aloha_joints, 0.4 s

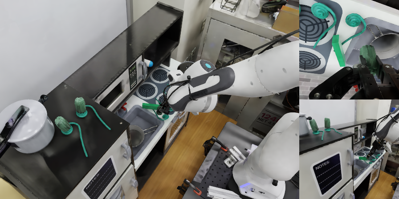R joints -7 -10 8 -157 54 167 -65, 477 -11 96, 42 16 -89, -27 96 4, 18. Camera 215 506 964, 31 -50 -81, -85 -53 0
[-0.114, -0.168, 0.147, -2.735, 0.936, 2.920, -1.130, 0.21]

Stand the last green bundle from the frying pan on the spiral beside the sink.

[-0.106, -0.175, 0.072, -2.746, 1.055, 2.859, -1.341, 0.00]
